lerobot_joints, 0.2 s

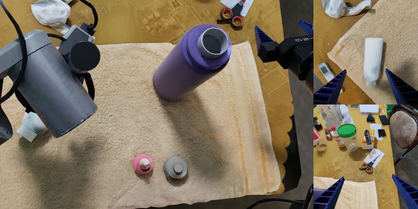R joints -12 -8 -6 -139 -15 88 -92, 439 -210 196, 81 15 -57, 17 -98 -1, 103. L joints -28 57 -21 -131 53 105 70, 321 254 123, 23 3 -97, -55 -82 -16, 86. Camera 152 206 862, 18 -21 -96, -4 -98 21
{"right_j1.pos": -11.6, "right_j2.pos": -7.8, "right_j3.pos": -6.4, "right_j4.pos": -139.3, "right_j5.pos": -15.3, "right_j6.pos": 88.0, "right_j7.pos": -92.2, "right_grip.pos": 100, "left_j1.pos": -28.3, "left_j2.pos": 57.2, "left_j3.pos": -20.7, "left_j4.pos": -131.5, "left_j5.pos": 53.1, "left_j6.pos": 105.0, "left_j7.pos": 69.9, "left_grip.pos": 83}

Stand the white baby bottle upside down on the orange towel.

{"right_j1.pos": -11.6, "right_j2.pos": -7.8, "right_j3.pos": -6.4, "right_j4.pos": -139.3, "right_j5.pos": -15.3, "right_j6.pos": 88.0, "right_j7.pos": -92.2, "right_grip.pos": 100, "left_j1.pos": -33.7, "left_j2.pos": 59.1, "left_j3.pos": -27.5, "left_j4.pos": -130.1, "left_j5.pos": 55.6, "left_j6.pos": 104.1, "left_j7.pos": 66.6, "left_grip.pos": 83}
